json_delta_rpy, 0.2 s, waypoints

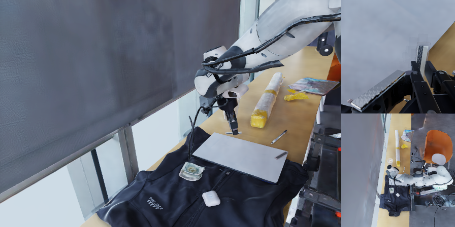R 639 -167 59, -20 -15 -97, 55 -84 2, 15. Camera 338 604 514, 58 -71 -41, -79 -60 -7

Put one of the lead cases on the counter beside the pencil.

{"arm": {"position": {"x": -22.0, "y": -25.8, "z": 8.9}, "rotation": {"roll": 1.4, "pitch": 0.3, "yaw": 14.1}, "grip": 0.00}}
